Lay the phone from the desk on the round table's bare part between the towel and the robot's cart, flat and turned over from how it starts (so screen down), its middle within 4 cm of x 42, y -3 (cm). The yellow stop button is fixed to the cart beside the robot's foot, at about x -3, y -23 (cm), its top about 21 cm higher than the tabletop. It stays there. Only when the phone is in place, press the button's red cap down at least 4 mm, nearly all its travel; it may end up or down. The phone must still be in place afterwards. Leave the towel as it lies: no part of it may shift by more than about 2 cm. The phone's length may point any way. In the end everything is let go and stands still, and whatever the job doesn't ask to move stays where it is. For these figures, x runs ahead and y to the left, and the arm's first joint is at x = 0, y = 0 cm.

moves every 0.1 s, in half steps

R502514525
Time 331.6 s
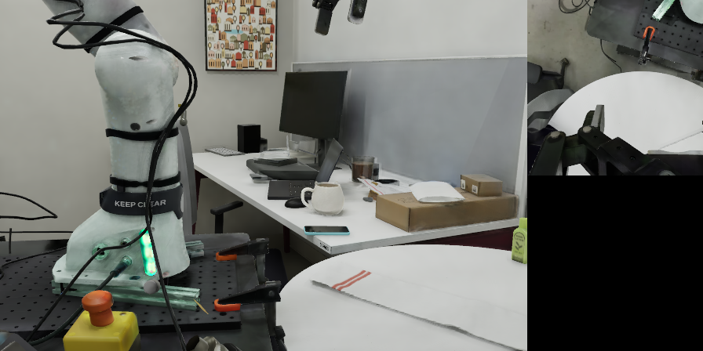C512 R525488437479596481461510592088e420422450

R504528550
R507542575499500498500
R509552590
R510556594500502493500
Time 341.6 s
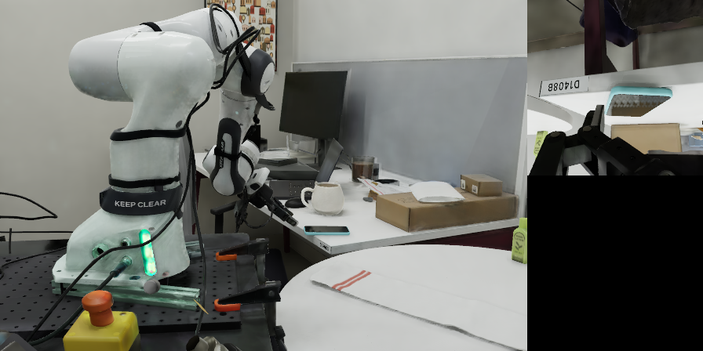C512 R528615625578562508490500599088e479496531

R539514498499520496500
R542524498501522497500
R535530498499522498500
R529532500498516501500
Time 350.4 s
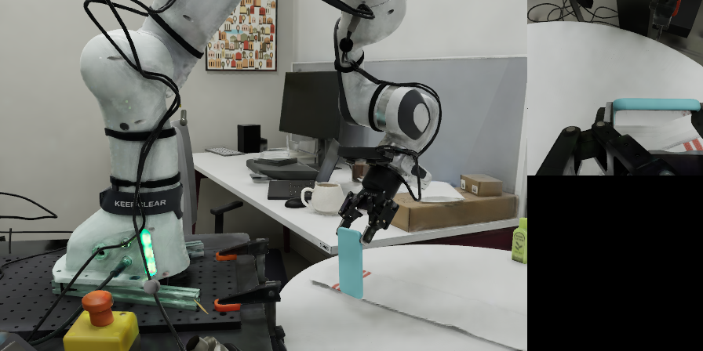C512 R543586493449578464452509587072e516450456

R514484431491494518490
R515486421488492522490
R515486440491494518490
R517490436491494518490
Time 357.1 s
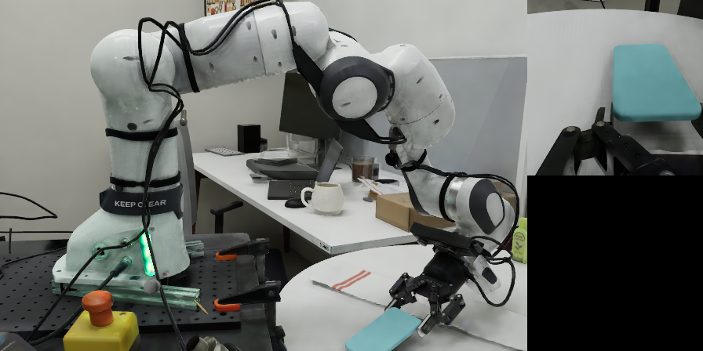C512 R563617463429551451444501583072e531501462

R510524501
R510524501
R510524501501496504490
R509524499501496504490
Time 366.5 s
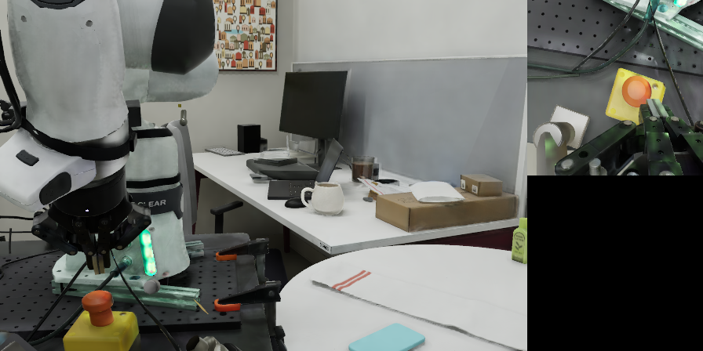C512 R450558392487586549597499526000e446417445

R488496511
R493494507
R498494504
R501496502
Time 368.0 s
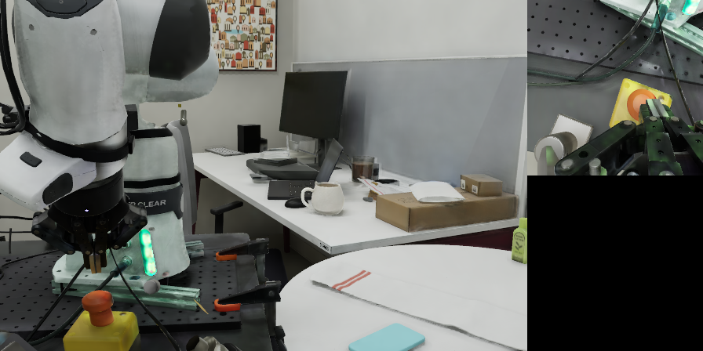C512 R447559396486587548596500528000e445417448

R492518517
R492520517
R493518514
R493520512
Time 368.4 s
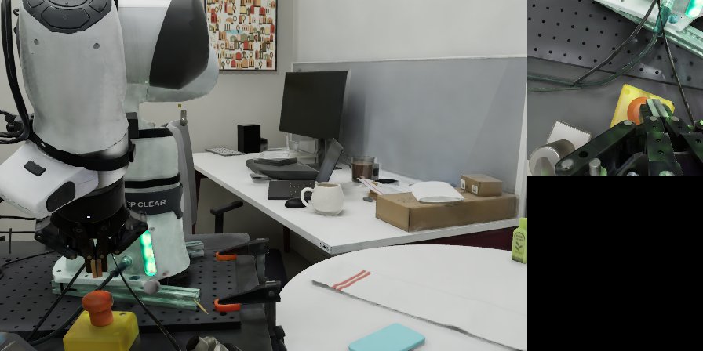C512 R447562398486587548596500528000e445417448

R493524507
R492524506
R492524503
R491524501
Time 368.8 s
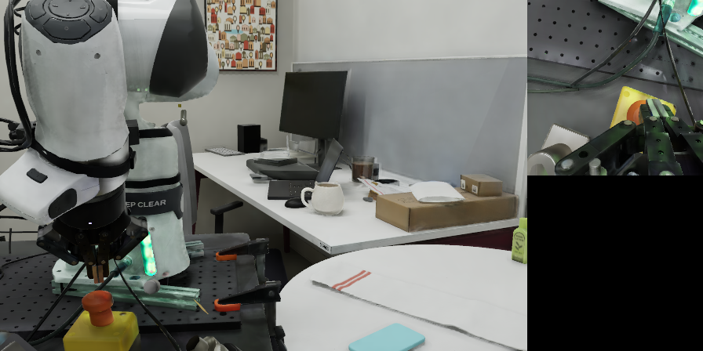C512 R447565400487587547596500528000e445417447

R493522500
R493522500
R494522499
R494520499
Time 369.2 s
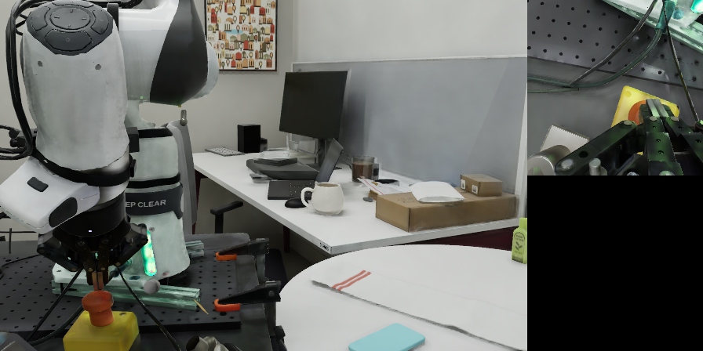C512 R446567400486587547596500528000e446417445

R496520498
R496520498
R496522498
R496526498
R496530498
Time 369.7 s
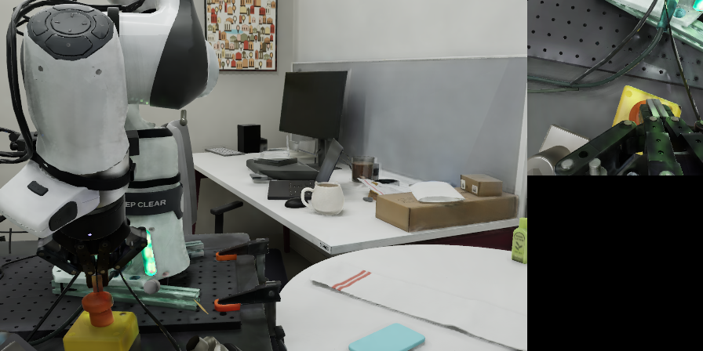C512 R446568400486587547596501528000e446417444

R496534498
R496534498
R497536499
R499538498
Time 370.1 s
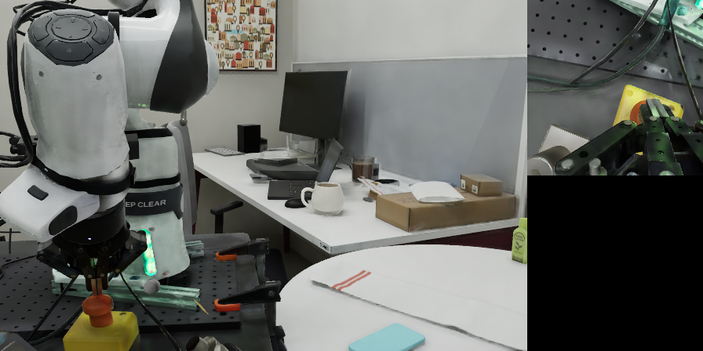C512 R446569400486587547596501528000e446417443

R499542498
R499548498
R500500500500500500500
hold
R500498500
hold
R500474500
R500448500
R507414500500500500540
R516386499502502499540
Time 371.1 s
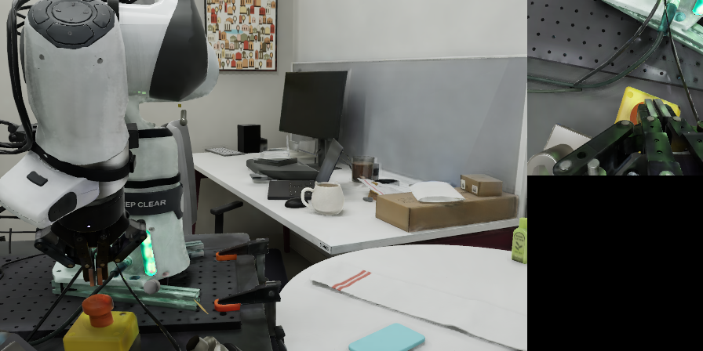C512 R446564400485587547596501528008e444417448

R529380493500502500540
R538384492500500500540
R534418497500500500540
R526448502503500501540
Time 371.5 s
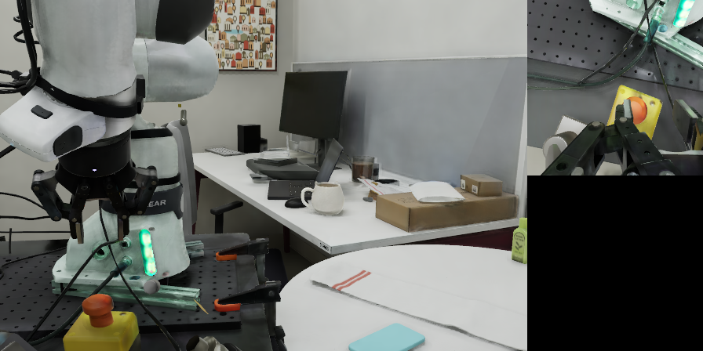C512 R449550398485588545596502528046e439417461

R516474506504502499540
R512484507507502500537
R512488507507502500527
R512488507507502500518
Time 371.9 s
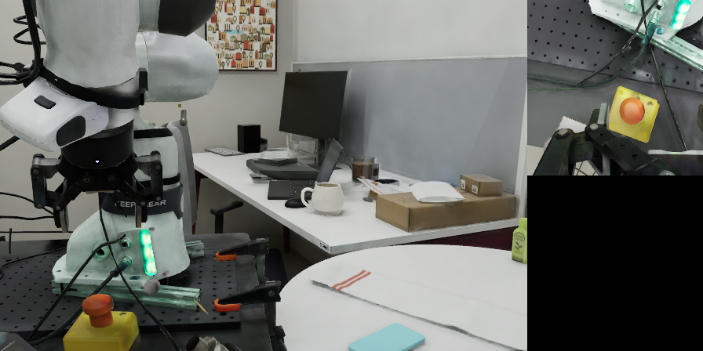C512 R450548398485588545596502528084e438418463

R511490502506502498508
R509492499
R506496498
hold
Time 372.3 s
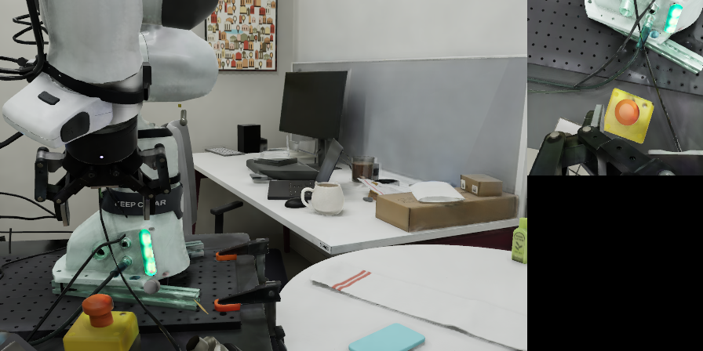C512 R451547399486587546596501528088e438418462

hold
hold
R497504499
hold
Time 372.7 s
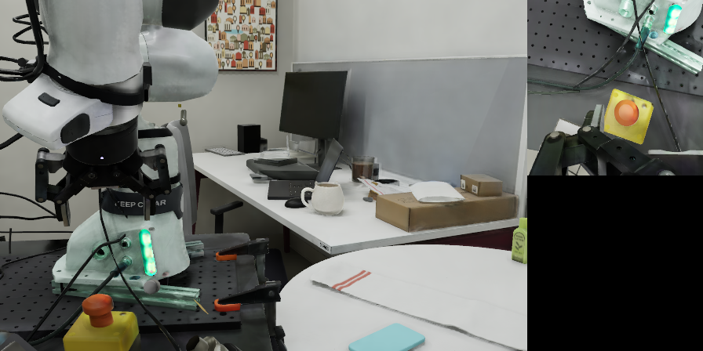C512 R451547399486587547596501527088e438418462

hold
hold
hold
hold
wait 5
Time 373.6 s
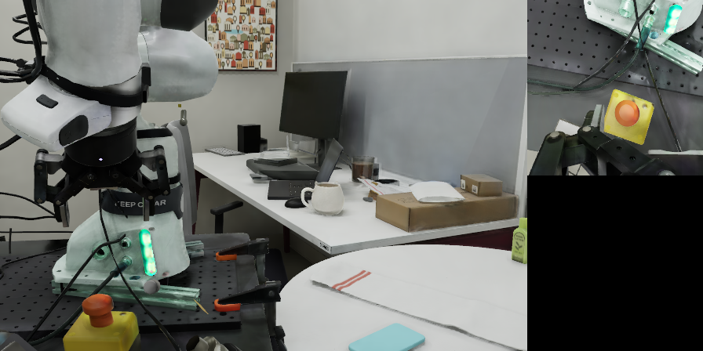C512 R451547399486587547596501527088e438418461

hold
hold
hold
hold
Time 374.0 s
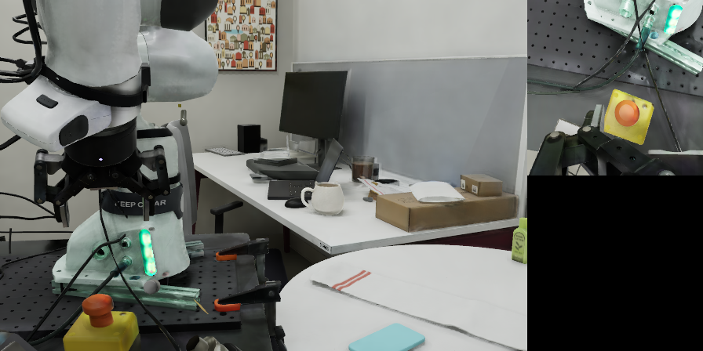C512 R451547399486587547596500528088e438418461

hold
hold
hold
hold
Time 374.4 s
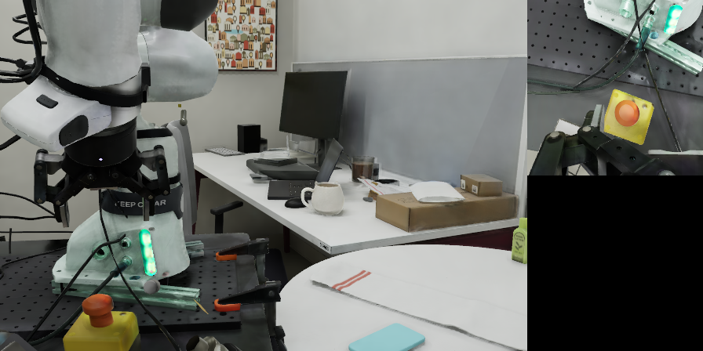C512 R451547399486587547596500528088e438418461

done
